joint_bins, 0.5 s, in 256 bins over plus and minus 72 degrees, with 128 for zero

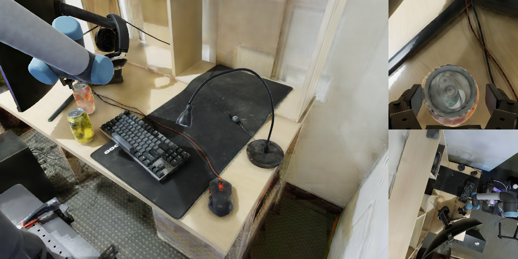R joints -163 -69 116 -156 -67 -48, 493 396 134, 17 47 -87, 94 -35 0, 62. Camera 67 -464 627, 60 46 -65, 59 -81 -2

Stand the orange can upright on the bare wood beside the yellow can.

129 129 129 126 128 129 254
